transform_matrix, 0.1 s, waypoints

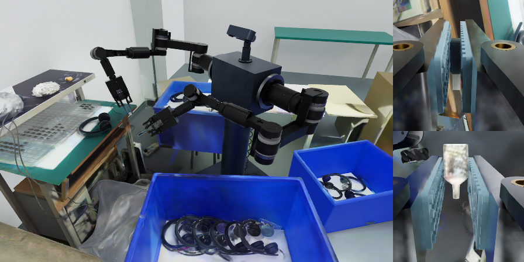R 497 -396 87, -19 26 -95, 96 -15 -24, 15. L 540 -132 96, 71 -46 -54, 23 -57 79, 6. Camera 852 823 775, -47 -68 -56, -83 56 0
right matrix: 0.207 0.960 -0.191 0.497 0.954 -0.154 0.258 -0.396 0.219 -0.235 -0.947 0.087; gripper: 0.015
left matrix: 0.670 0.232 0.705 0.540 0.680 -0.573 -0.457 -0.132 0.298 0.786 -0.542 0.096; gripper: 0.006

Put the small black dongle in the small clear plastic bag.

right matrix: 0.016 0.990 -0.138 0.509 0.976 0.014 0.215 -0.448 0.215 -0.138 -0.967 0.076; gripper: 0.000
left matrix: 0.670 0.170 0.722 0.540 0.612 -0.676 -0.410 -0.115 0.419 0.717 -0.557 0.101; gripper: 0.000
